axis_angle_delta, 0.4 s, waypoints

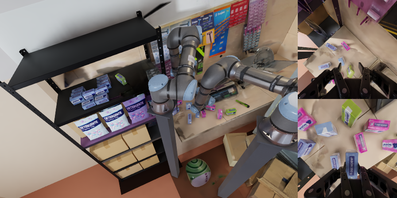R 425 143 136, -1 -1 -100, 14 -99 0, 37. L 604 308 306, 0 18 -98, 100 1 0, 63. Camera -548 -9 1428, 56 41 -72, 42 -89 -19

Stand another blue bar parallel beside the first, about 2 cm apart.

right position: -3.0 1.8 -5.5; rotation: 0.05 -0.10 0.99 7.1; gripper: 0.0
left position: 0.5 0.2 -0.2; rotation: -0.38 -0.21 -0.90 1.4
